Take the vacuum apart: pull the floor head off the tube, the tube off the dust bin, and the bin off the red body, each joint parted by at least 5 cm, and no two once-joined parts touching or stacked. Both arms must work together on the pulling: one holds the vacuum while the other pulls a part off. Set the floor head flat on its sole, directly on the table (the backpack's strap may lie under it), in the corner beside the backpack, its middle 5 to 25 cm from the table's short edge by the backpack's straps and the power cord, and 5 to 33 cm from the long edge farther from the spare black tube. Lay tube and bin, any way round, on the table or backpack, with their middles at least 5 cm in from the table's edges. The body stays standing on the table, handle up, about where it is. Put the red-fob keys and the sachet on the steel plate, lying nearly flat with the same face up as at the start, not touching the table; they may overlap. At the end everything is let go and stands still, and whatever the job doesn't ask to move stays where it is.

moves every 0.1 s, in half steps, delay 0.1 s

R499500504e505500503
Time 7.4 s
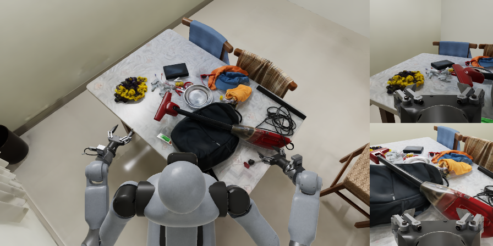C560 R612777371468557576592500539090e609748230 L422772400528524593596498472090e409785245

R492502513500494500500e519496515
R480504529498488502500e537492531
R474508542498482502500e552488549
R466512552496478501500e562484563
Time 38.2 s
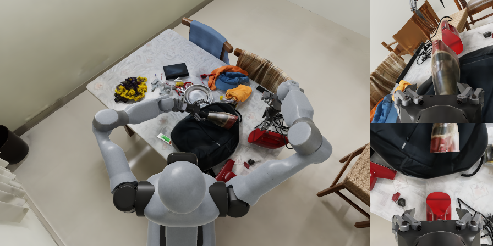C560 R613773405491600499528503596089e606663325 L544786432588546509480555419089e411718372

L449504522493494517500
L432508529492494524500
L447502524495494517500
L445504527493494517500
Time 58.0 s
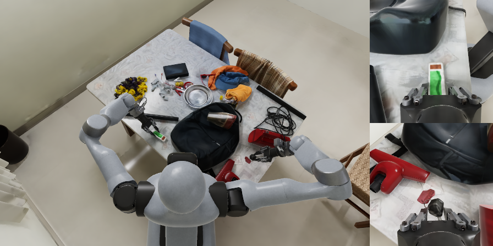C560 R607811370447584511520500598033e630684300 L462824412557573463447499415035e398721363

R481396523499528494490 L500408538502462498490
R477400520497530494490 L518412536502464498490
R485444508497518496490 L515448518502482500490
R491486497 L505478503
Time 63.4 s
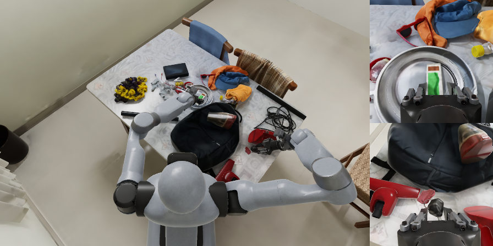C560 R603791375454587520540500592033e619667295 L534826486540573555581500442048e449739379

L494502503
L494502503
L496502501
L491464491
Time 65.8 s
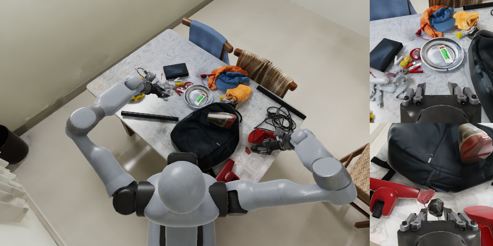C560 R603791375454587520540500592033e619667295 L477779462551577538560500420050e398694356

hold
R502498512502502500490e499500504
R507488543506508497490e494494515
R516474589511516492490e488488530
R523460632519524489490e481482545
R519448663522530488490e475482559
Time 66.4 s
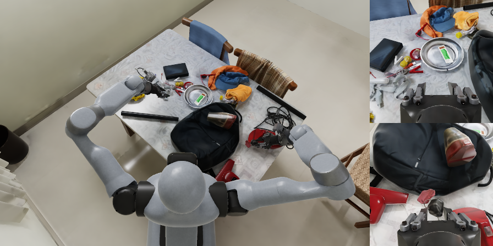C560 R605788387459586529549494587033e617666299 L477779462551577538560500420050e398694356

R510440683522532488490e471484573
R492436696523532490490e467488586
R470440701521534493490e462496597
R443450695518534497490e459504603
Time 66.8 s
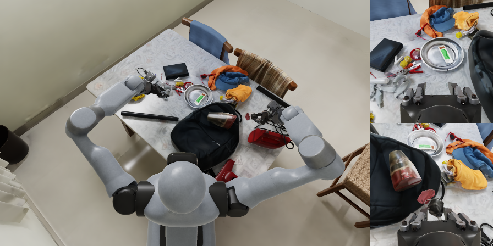C560 R605776426475582551569478569033e611663315 L477779462551577538560500420050e398694356

R414466677515530504490e458514608
R392486654509528509490e456526608
R374510627502528512490e458536606
R359528599494524515490e457544600
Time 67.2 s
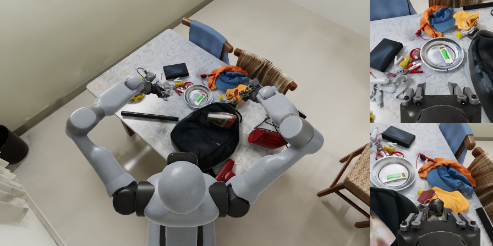C560 R588771460487577563585476548033e602667336 L477779462551577538560500420050e398694356

R353544567489520518490e460550591
R359550542484516517490e464552579
R369552518482512517490e468550566
R390544507484510515490e471544551
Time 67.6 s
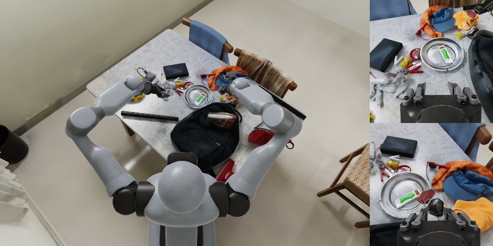C560 R559781471486581556593491536033e595676353 L477779462551577538560500420050e398694356

R419534500487506510490e480534538
R450518502493504505490e487522522
R482504503e495508509
R495498505
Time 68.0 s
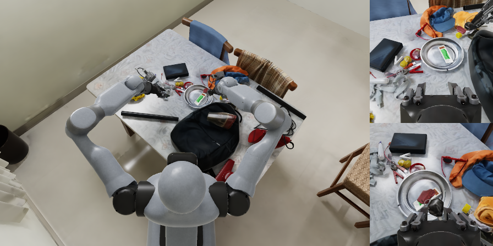C560 R545787471483585550595500532033e591682360 L477779462551577538560500420050e398694356

R499498504
R499496504
R499498504
R499498504
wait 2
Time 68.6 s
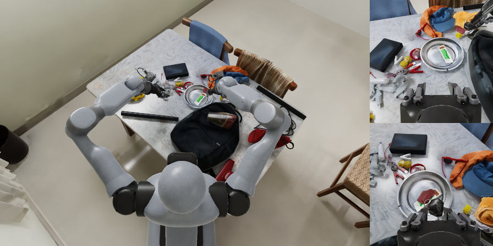C560 R544787471484585550595500532033e590683361 L477779462551577538560500420050e398694356

hold
R494502513502500500490e497508507
R475508544508504499490e484530527
R449520579514512496490e465560550
R426534595514520498490e448590567
R417554590512528502490e438614568
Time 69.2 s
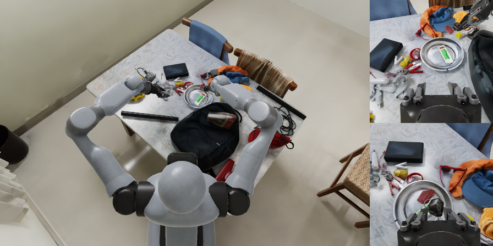C560 R538790483490582557597495525033e585692367 L477779462551577538560500420050e398694356

R428576572507536507490e437630560
R446598541498540510490e436636546
R468608513491540509490e444626529
R487600494489534508490e454602515
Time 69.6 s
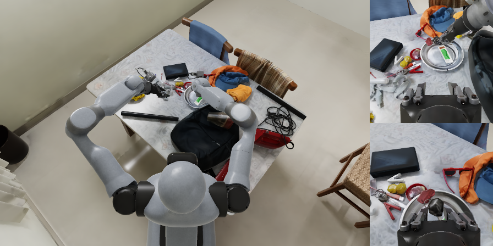C560 R525806495503580560600497499033e573716379 L477779462551577538560500420050e398694356

R496568488491522505490e473562506
R501526496496510503490e490524502
hold
hold
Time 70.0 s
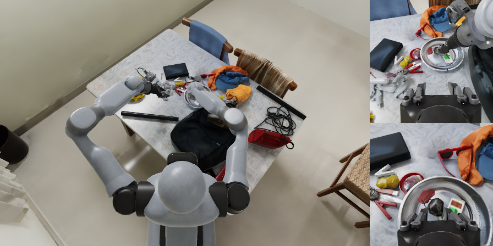C560 R524818493508583555599500486033e567728380 L477779462551577538560500420050e398694356

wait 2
R501510504
R501522508
R503530508
R505532507
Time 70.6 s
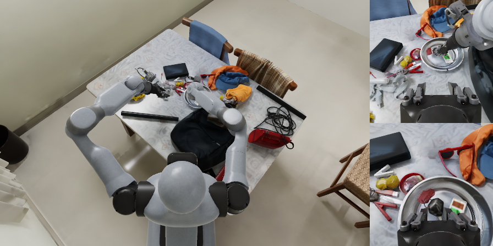C560 R524820494508583555599500485033e566730381 L477779462551577538560500420050e398694356

R505530507
R505524503
R504518501
R502510500500500500514
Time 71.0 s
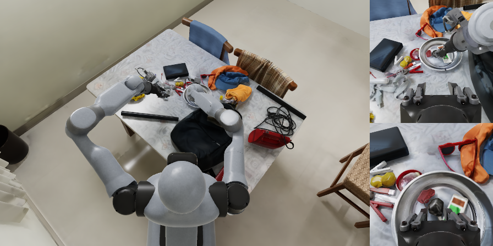C560 R524825496508583555599500485033e563733381 L477779462551577538560500420050e398694356

R502506498500500500514
R500504498500500500511
R502504498
R502504498
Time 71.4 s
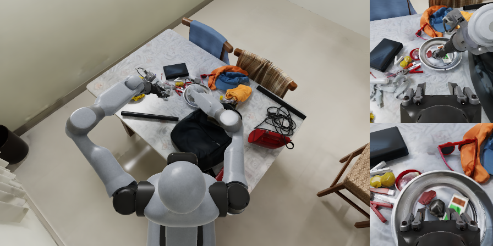C560 R524825496508583556599500485045e563733381 L477779462551577538560500420050e398694356

R502504498
hold
R498460490
R497418482
R491384483
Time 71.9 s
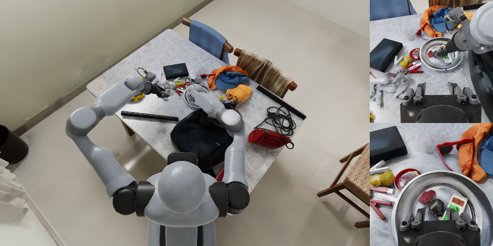C560 R525821494509583555599500484045e565731380 L477779462551577538560500420050e398694356

R486382478
R487430484
R489474496
R495502497
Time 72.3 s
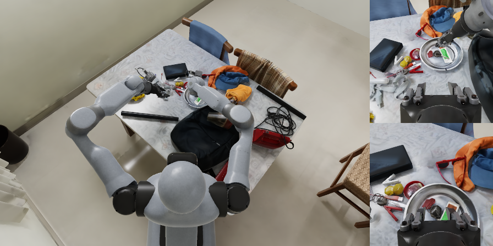C560 R524804491508583556599500485045e572720379 L477779462551577538560500420050e398694356

hold
hold
hold
hold
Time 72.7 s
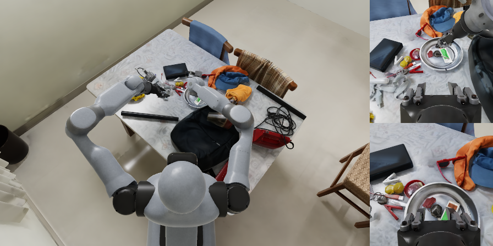C560 R524804491508583555599500485045e572720379 L477779462551577538560500420050e398694356

hold
hold
hold
hold
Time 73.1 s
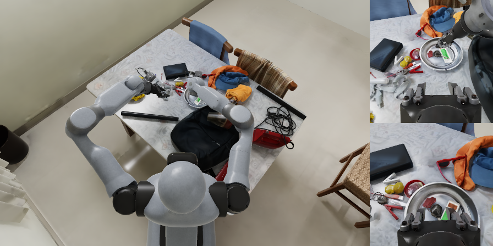C560 R524804491508583555599500485045e572720379 L477779462551577538560500420050e398694356

hold
hold
hold
hold
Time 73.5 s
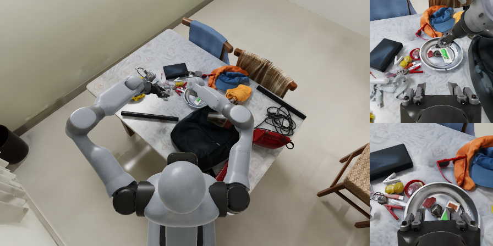C560 R524804491508583555599500485045e572720379 L477779462551577538560500420050e398694356

done
